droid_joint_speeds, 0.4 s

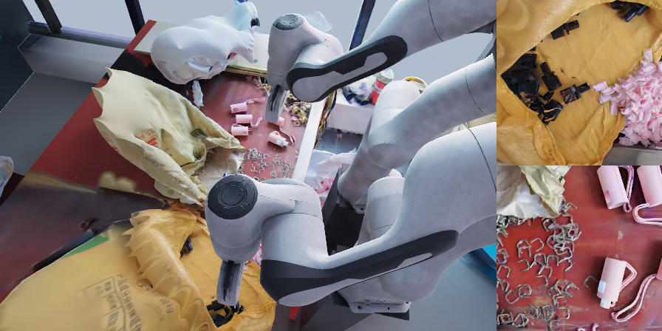R joints -9 -37 -8 -167 -5 130 41, 297 -232 239, -1 1 -100, -13 -99 -1, 47. L joints 8 -38 10 -159 7 120 56, 314 254 299, 0 -1 -100, 3 -100 1, 78. Camera 248 471 1002, 11 -53 -84, -98 -20 0

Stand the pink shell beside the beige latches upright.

[-0.19, 0.17, -0.16, -0.08, -0.12, 0.23, -0.13, 0.39, 0.10, 0.08, 0.17, 0.10, 0.10, 0.00, 0.20, 0.00]
